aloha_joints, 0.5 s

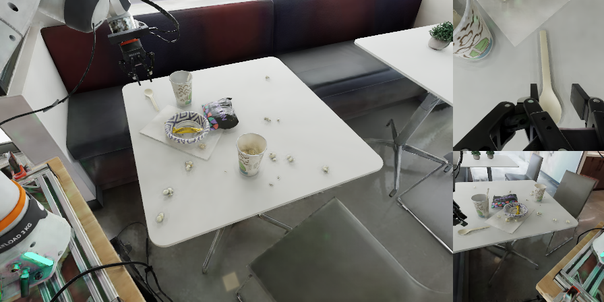R joints 21 59 37 -74 -47 96 -6, 493 406 77, -4 -46 -89, -95 29 -10, 41. Camera 173 -435 624, 44 49 -75, 75 -66 1
[0.367, 1.029, 0.646, -1.293, -0.820, 1.674, -0.104, 0.46]

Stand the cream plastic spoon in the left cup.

[0.412, 1.125, 0.643, -1.127, -0.799, 1.582, -0.261, 0.47]
